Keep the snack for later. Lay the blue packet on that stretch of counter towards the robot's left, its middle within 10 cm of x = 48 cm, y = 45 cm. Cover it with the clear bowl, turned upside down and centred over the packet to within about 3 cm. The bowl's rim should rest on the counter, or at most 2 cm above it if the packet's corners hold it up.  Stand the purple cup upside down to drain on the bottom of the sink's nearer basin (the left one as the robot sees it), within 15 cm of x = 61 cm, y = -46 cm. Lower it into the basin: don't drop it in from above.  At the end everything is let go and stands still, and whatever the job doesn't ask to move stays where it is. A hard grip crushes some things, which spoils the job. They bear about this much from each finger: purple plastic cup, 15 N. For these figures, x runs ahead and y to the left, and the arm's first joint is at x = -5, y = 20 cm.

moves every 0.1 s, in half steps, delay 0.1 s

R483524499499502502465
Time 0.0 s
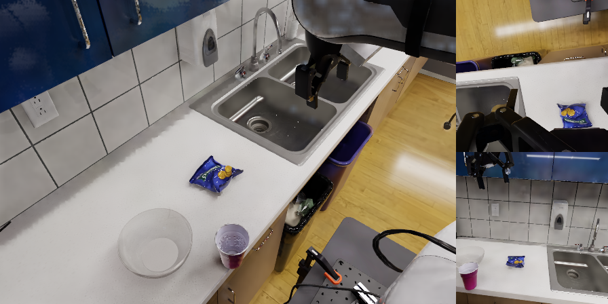C546 R553594380522597513429525434087e605538273

R464548497498504505465
R448568494497506507469
R437580494496508509479
R433582492495510511489
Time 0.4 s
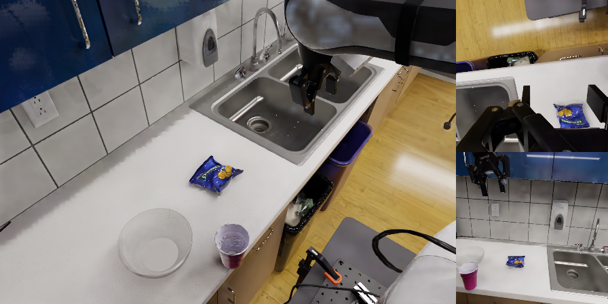C546 R549600380520597511428523434058e604537274

R433580492495510511500
R434580490497510512500
R434578490497510512500
R434578490497510512500
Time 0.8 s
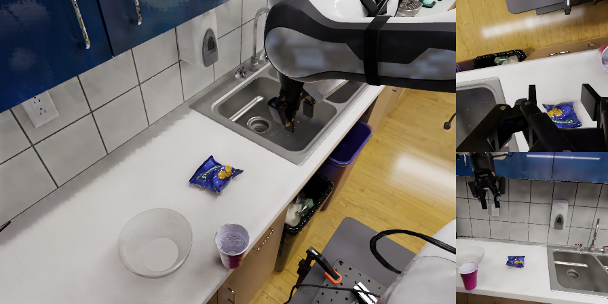C546 R541612380516598508425518436052e601535278

R434578490497510512500
R434578490495510511500
R434578490496510509500
R433578492496510509500
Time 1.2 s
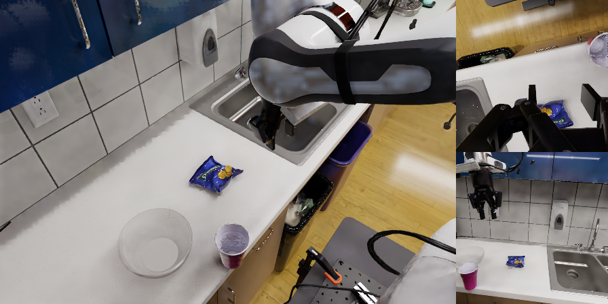C546 R532624378512599506422513439052e598534283

R433578492495510511500
R433578492495510511500
R433578492495510511500
R433580492495510511500
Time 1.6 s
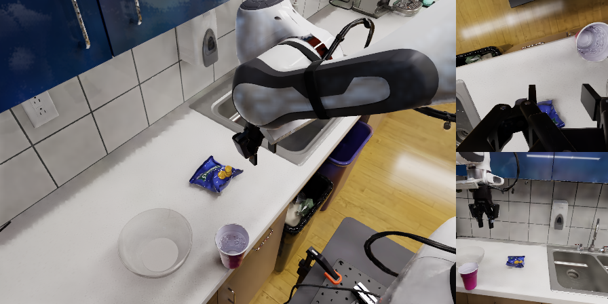C546 R523636378508600503420508441052e592532289

R433578492495510511500
R433578492496510509500
R433580492496512509500
R433578492496512509500
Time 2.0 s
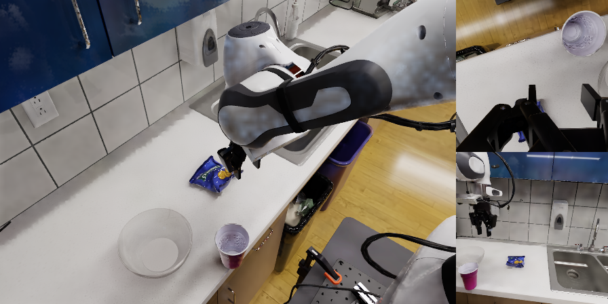C546 R515647377503600501418503444052e585531295

R433580492495510511500
R433580492495510511500
R435580493495510511500
R435580493496510509500
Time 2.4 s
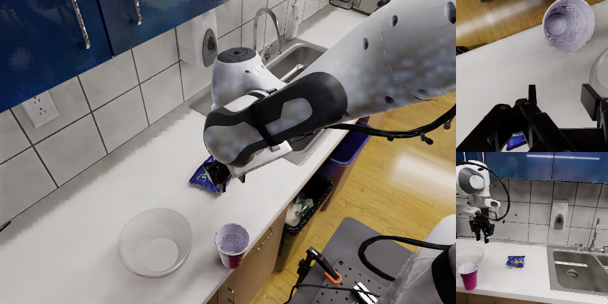C546 R506659376498600498415498447052e577532303

R433580494496510509500
R432578496496510509500
R428578499495510511500
R428578500495510511500
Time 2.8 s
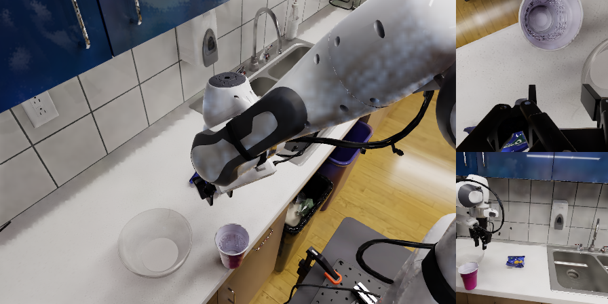C546 R498671374494600496413493451052e568534310

R431574502496506509500
R447556505497504507500
R452548505498502505500
R456538505497502507500
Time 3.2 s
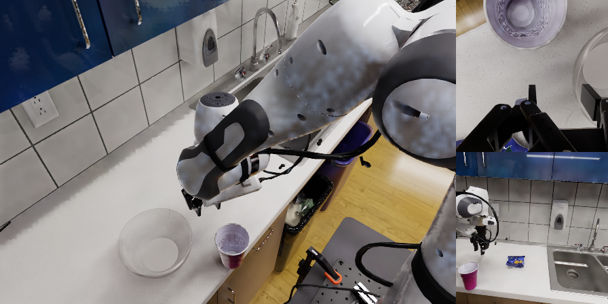C546 R491682373490599495412489454052e558538316

R458534505497502507500
R463530505498502505500
R469526506
R472522505499500506500
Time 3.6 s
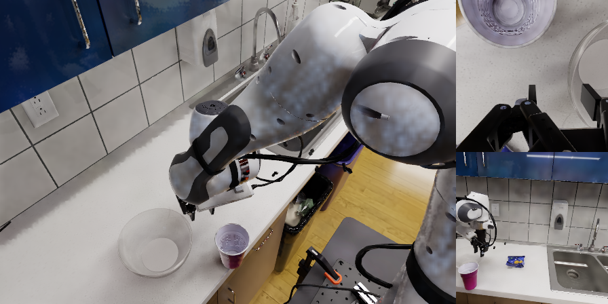C546 R487687373489599493411487456052e553541319

R474518504499500506500
R476516505499500506500
R478514505
R478514505
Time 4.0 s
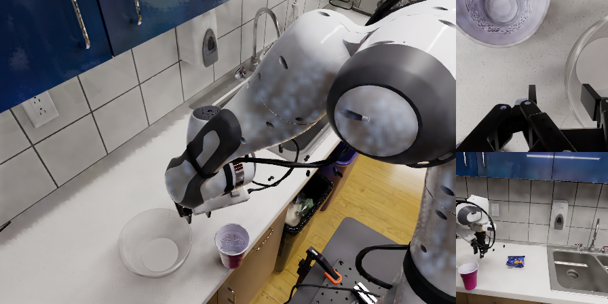C546 R484690372488599493411486457052e551542321

R482508505
R486504507
R489500506
R490498507
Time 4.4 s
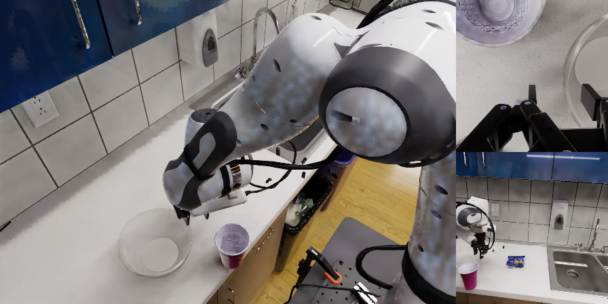C546 R483691372487599493411486457052e549543322

R490498507
R490498507
R491500505
R494500504
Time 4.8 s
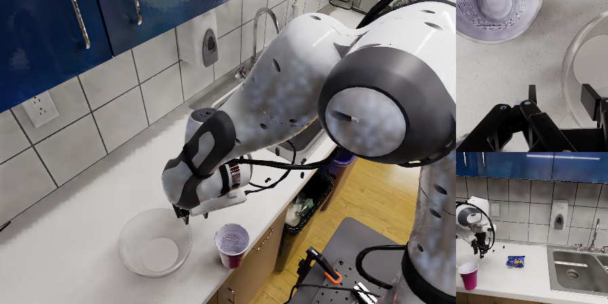C546 R482691373486599493411485457052e549544322

hold
hold
hold
hold
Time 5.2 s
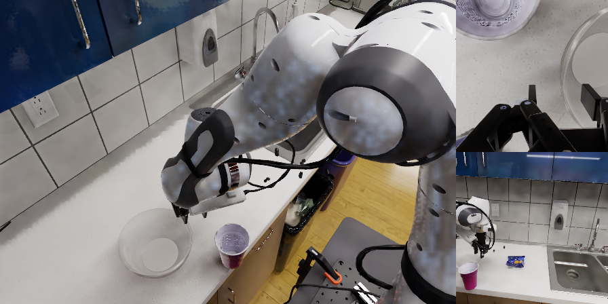C546 R482691373486599493411484456052e549544323

hold
R492518494
R483532490
R479542488
R480538491
R485536495
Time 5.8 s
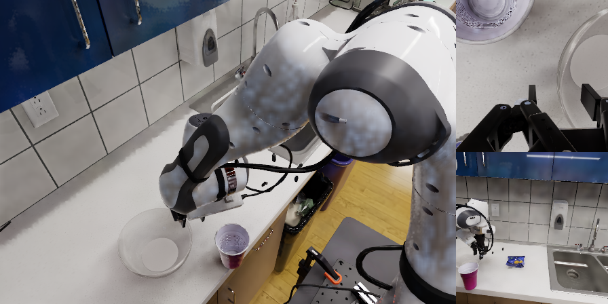C546 R480695372486599493412484456052e547546324

R487530499
R491526500
R494522499
R494520499
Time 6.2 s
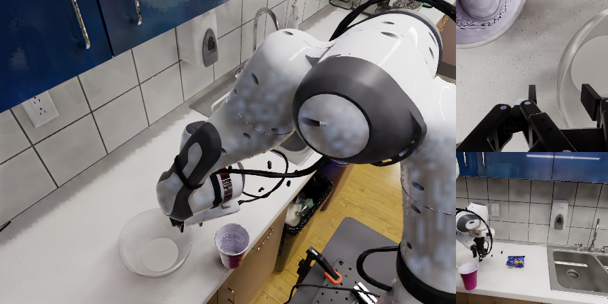C546 R478699371486599493411484457052e543548326

R494520499
R494520499
R496516498
R498510499500500500460
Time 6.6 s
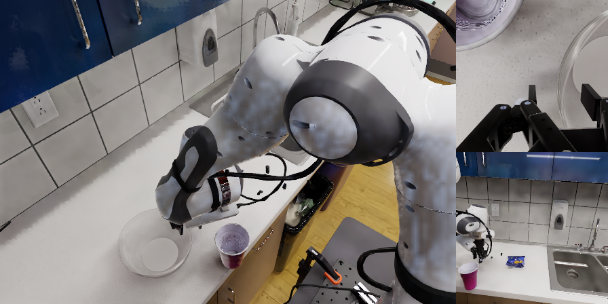C546 R478702371486599493411484457052e542550328

R500504500500500500460
R499500502500500500460
R499498502500500500462
R500498500500500500472
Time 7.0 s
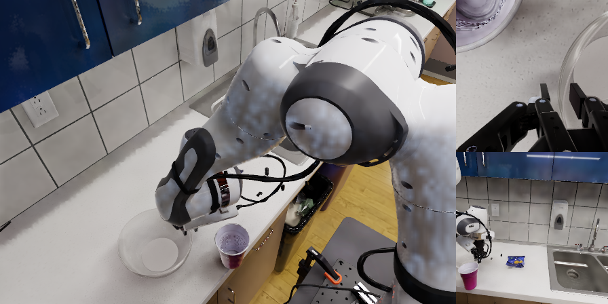C546 R478703371486599493411484457023e541551328

R500500500500500500482
R501500498500500500492
hold
hold
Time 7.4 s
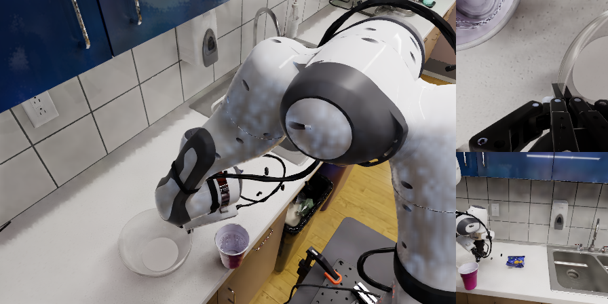C546 R477703371486599493411484457004e541551328

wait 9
R472474518
R442448536
R419450549
R412462555
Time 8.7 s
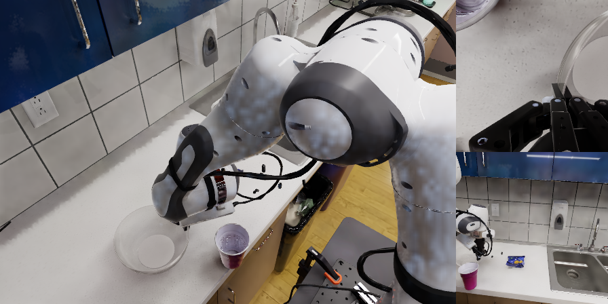C546 R473700373484598493412483456003e541551328

R413480558
R438498547499502493496
R437510548499502493496
R435512552500502491496
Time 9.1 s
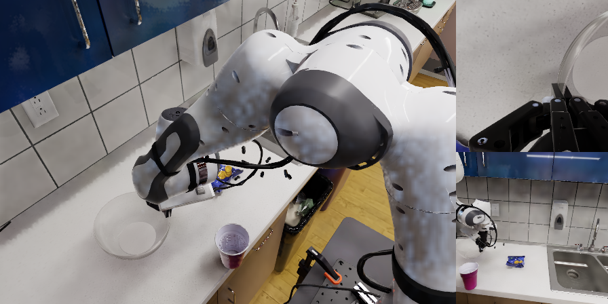C546 R461695380482598493412481456003e538554329

R424508558500502491496
R439506549500502491496
R438508551500504491496
R441510548500504491496
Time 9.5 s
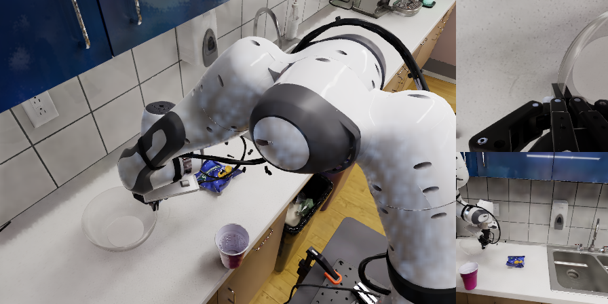C546 R451696386481598492413480456003e533560332

R444510547502502490496
R449510545502502490496
R462510536502502490496
R474516530502502490496
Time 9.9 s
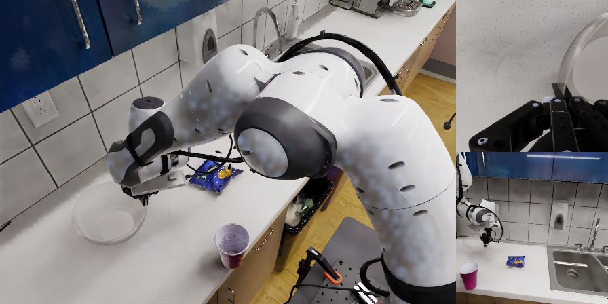C546 R443697391481598492413480456003e529565335

R484520526502502490496
R490522522502502490496
R494520519502502490496
R496518518502502490496
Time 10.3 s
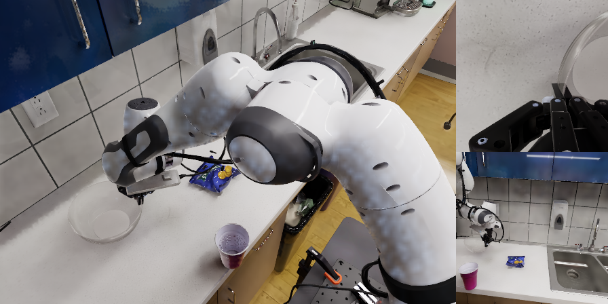C546 R439700393481598492413479456003e527570336

R497516516502502490496
R497516516502502490496
R498512514502502490496
R501506513502502490496
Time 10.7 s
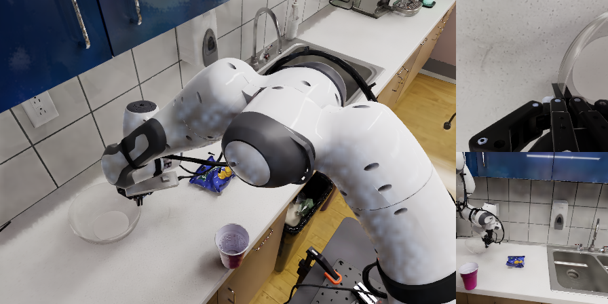C546 R438702394481598492413479456003e525572337

R503502512502502490496
R505500509502502490496
R507498510502502490496
R506498507501504492496
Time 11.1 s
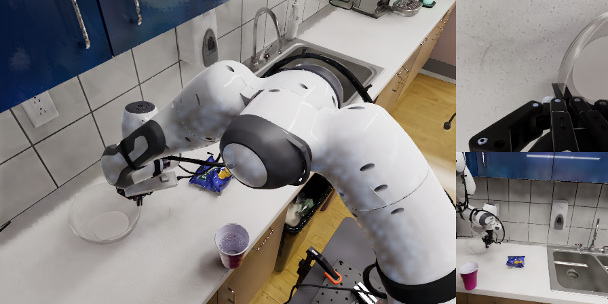C546 R437703394482598492412481456003e525574338

R504500506501502494496
hold
hold
hold
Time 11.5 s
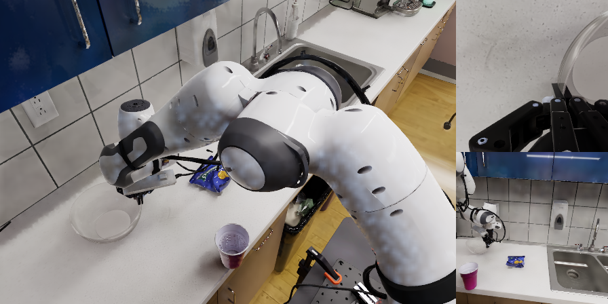C546 R438703395485599493411484457003e524574337

hold
hold
hold
R501498498500500500540
R501498498500500500540
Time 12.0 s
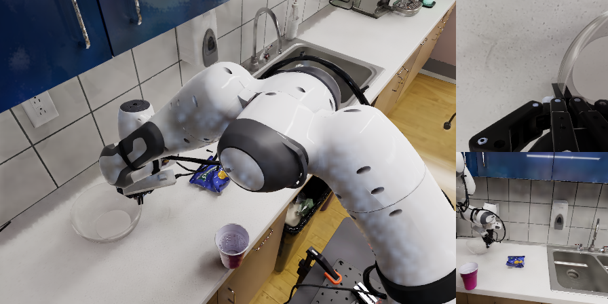C546 R438703395486599493411484457005e524574337

R501498498500500500540
R501500498500500500536
R501500498500500500527
R501500498500500500518
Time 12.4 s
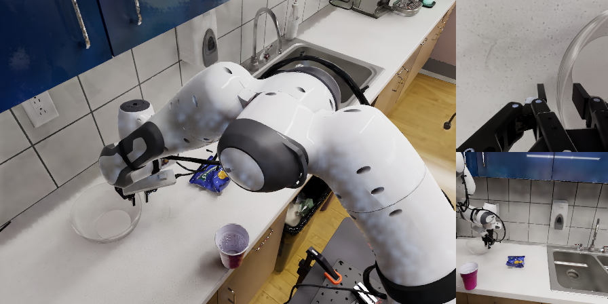C546 R438703395486599493411484457039e524574337

R501500498500500500508
hold
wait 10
R508454501
R515408505
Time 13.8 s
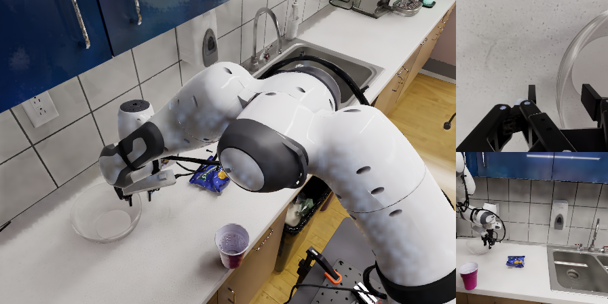C546 R438703395486599493411484457052e524574337

R530396492500488489534
R545400472502478481534
R553432454503468473531
R554462443503462469521
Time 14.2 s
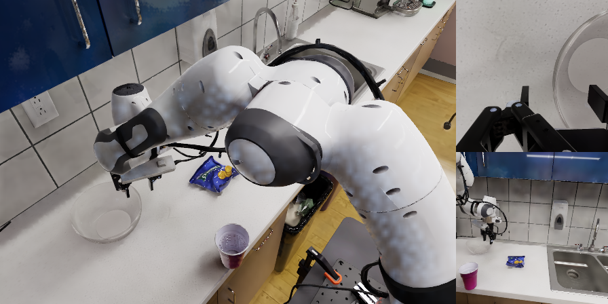C546 R441691395491599493413489451070e527568335

R552484438505458465512
R550494441505456465500
R549494445504456467500
R549490450502454466500
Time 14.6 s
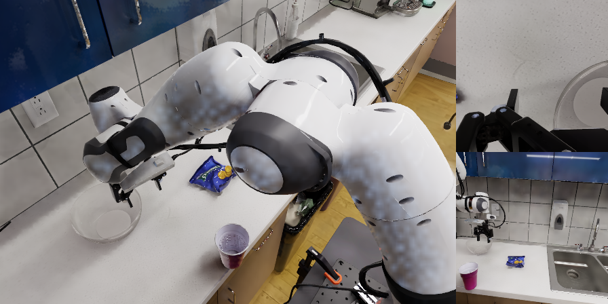C546 R448689386511599495424505436087e526564329

R548486451502454466500
R548484451502452466500
R546484451501452468500
R545486448499452467500
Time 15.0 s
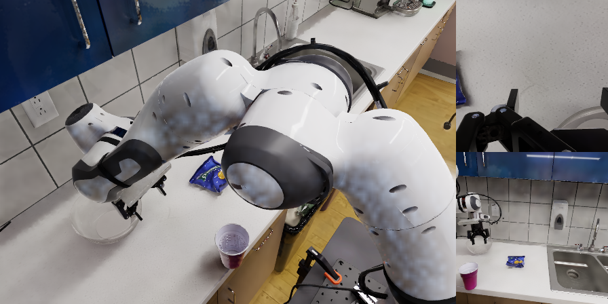C546 R454688379530595502441520422087e524564324

R547486449499452467500
R546486451499452467500
R544486450499452467500
R545486448500452465500
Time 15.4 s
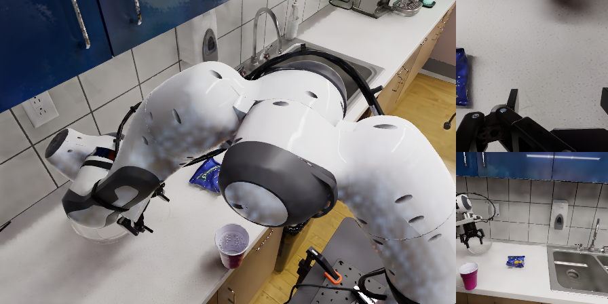C546 R461688371545589512464530412087e522564319

R545486448498452464500
R543486447498454464500
R543486447498454466500
R543486447498454466500
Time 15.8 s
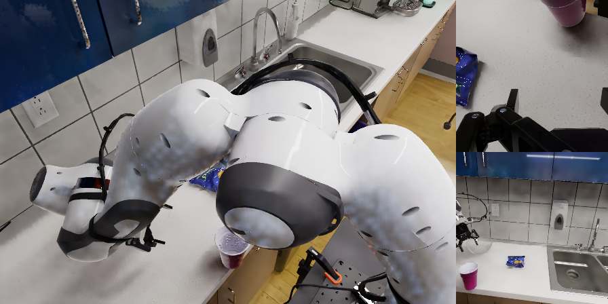C546 R467687364557578525489537408087e520563313

R544486445496452465500
R542486444497452463500
R543486443497454463500
R541486442495454463500
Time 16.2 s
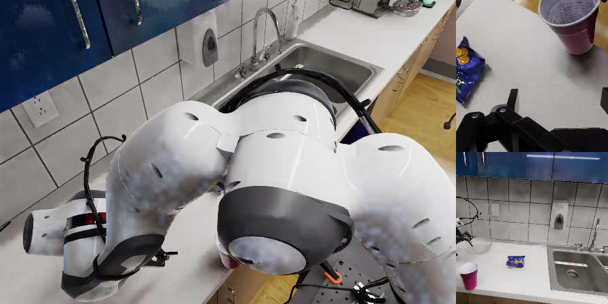C546 R473686357563566540516539409087e519563307

R541488442495454463500
R541486444495454463500
R542486444495454463500
R542486444495454463500
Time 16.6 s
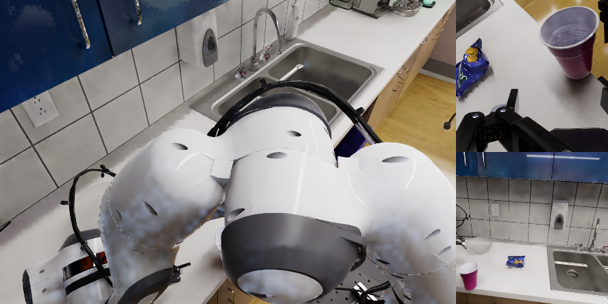C546 R479685349565553555542535416087e518563300

R542486444495454463500
R542486444495456463500
R541486444496456461500
R541486444496456461500
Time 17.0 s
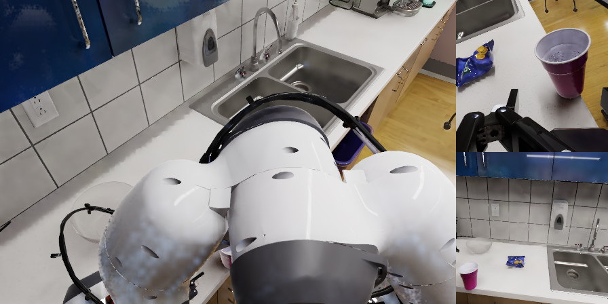C546 R485684342560541569564527428087e519562294

R530488458495468472500
R528490462494470473500
R524488467494472473500
R523488469494474473500
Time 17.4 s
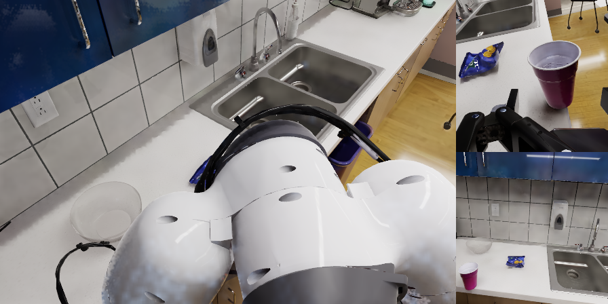C546 R490684336553531579579518441087e519562289

R519490473494480480500
R516490474493482482500
R512490477493484482500
R512490477495484482500
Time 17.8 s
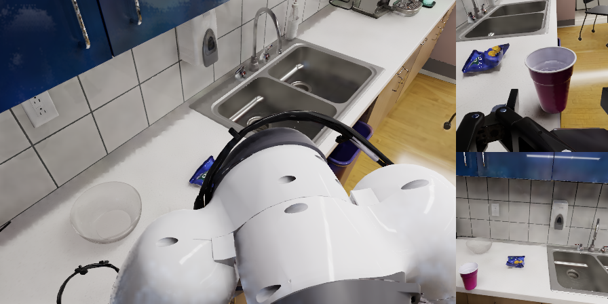C546 R492683332547526584585511449087e520562286

R512492477495484482500
R513492475495484482500
R513492475495484482500
R510494478493488486500
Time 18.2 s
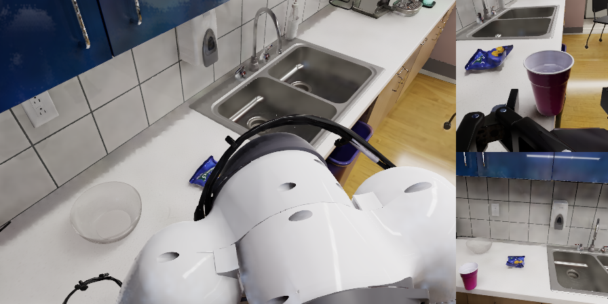C546 R494683330543523587589506455087e520562285

R506494483494492489500
R503494488493496490500
R501492492492496492500
R501494492492498492500
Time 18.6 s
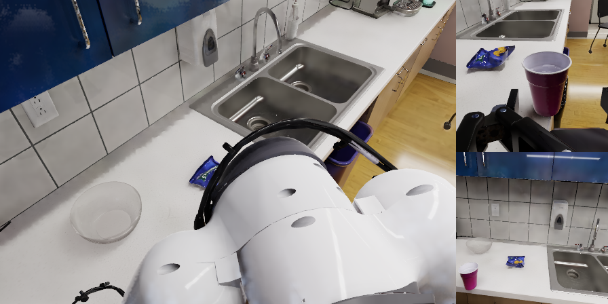C546 R495683329541522589590504458087e520561283

R501494492492498492500
R501496492494498495500
R502498495
R503500497
